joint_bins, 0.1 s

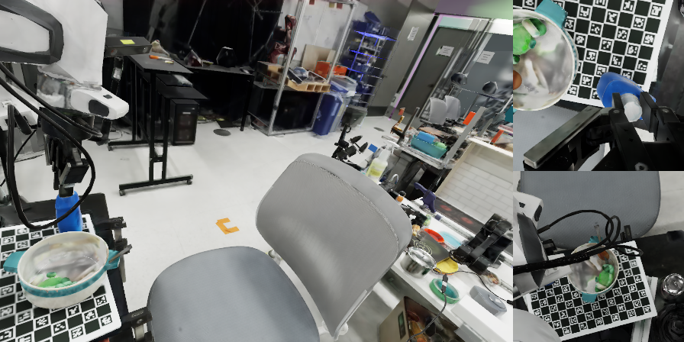R joints 7 -26 20 -168 12 132 -4, 252 112 307, -18 -7 -98, -31 95 -1, 23. Camera 312 -400 657, 54 69 -49, 84 -50 22

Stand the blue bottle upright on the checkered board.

128 129 128 129 128 129 128 14
